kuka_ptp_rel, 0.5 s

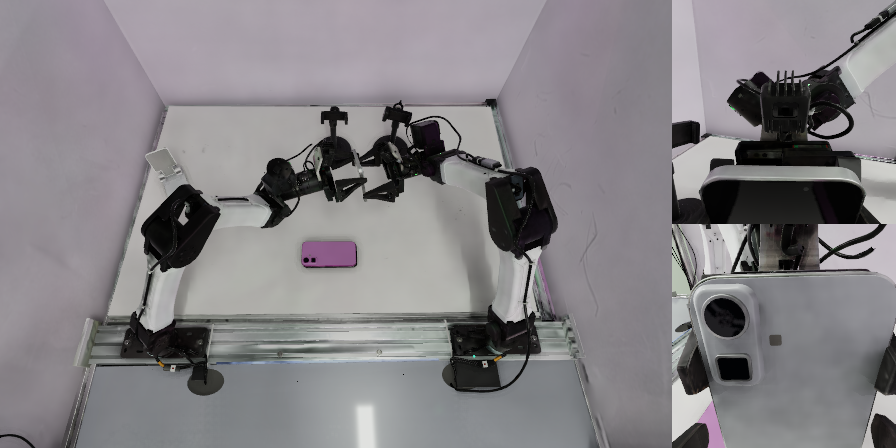R joints 20 119 79 -5 -79 -42, 362 -87 175, -22 97 -14, 97 22 -4, 95. L joints -43 127 75 62 33 -7, 362 -72 223, 21 -97 14, -98 -21 2, 71. Camera -150 -24 948, 45 1 -89, -1 -100 -1

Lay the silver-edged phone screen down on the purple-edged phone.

R: PTP_REL {A1 0.39, A2 0.19, A3 -0.19, A4 1.56, A5 -0.02, A6 1.22}
R: GRIP(53.2)
L: PTP_REL {A1 0.03, A2 0.05, A3 -0.01, A4 0.07, A5 0.11, A6 -0.09}
L: GRIP(30.0)
